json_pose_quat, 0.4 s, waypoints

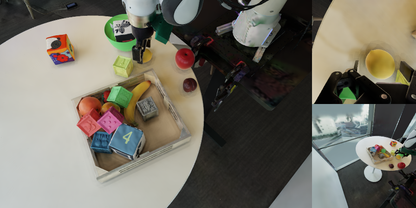R 432 -195 31, 0 -1 -100, 87 50 -1, 83. Camera 747 234 648, -30 -34 -89, -75 66 0
{"arm": {"position": [0.432, -0.195, 0.031], "rotation": [0.003, 0.500, 0.866, -0.005], "gripper": 0.083}}

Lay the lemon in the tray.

{"arm": {"position": [0.434, -0.195, 0.025], "rotation": [0.001, 0.498, 0.867, 0.002]}}
